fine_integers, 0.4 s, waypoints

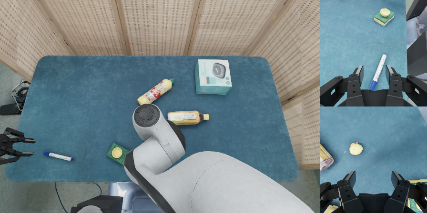R 359 15 96, 0 -2 -100, -85 52 -1, 66. L 280 496 147, 7 -64 -76, -96 -24 11, 40. Camera 222 -16 853, 36 1 -93, 7 -100 1
35916,1506,9647,15279,-27325,303,6582,27974,49633,14694,20472,-15316,6419,4013

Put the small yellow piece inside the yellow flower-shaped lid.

37978,-5169,9247,14888,-27673,-88,6631,27990,49586,14708,20479,-15265,6372,3960
